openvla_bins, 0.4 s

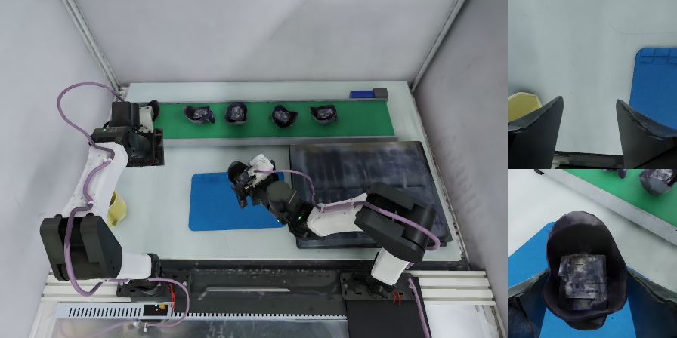R -24 30 943, -61 -56 56, 78 -56 29, 76. L -293 -20 933, -1 2 100, 100 -6 1, 56. Camera 950, -2 -50 -86

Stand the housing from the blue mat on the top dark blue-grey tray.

165 113 120 130 144 153 186 129 127 128 129 128 129 169
